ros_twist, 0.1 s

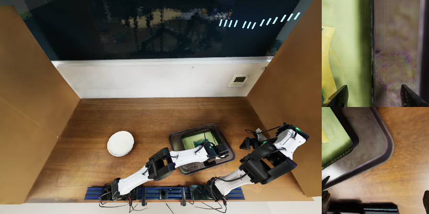R 190 -489 158, 10 27 -96, -31 -91 -29, 91. L 188 -276 46, 23 -23 -94, -95 -25 -17, 52. Camera -62 3 879, 63 1 -78, 0 -100 -2

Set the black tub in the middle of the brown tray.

right_twist: {linear: {x: 0.000, y: 0.000, z: 0.000}, angular: {x: 0.00, y: 0.00, z: 0.00}}
right_gripper: {position: 0.092}
left_twist: {linear: {x: -0.013, y: 0.032, z: 0.136}, angular: {x: 0.06, y: 0.03, z: 0.00}}
left_gripper: {position: 0.065}
